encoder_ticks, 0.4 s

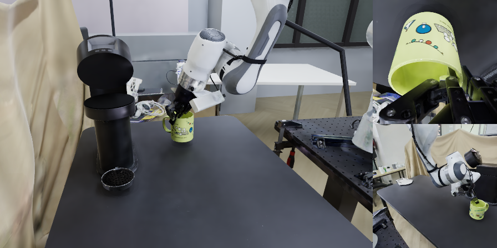R joints 3 37 -26 -120 -32 176 68, 612 -254 103, 28 -37 -88, 80 60 0, 9. Camera 719 602 460, -16 -90 -39, -98 17 0
2077,2466,1755,678,1688,4053,2825,9

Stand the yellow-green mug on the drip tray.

2157,2404,1750,657,1686,3996,2843,0
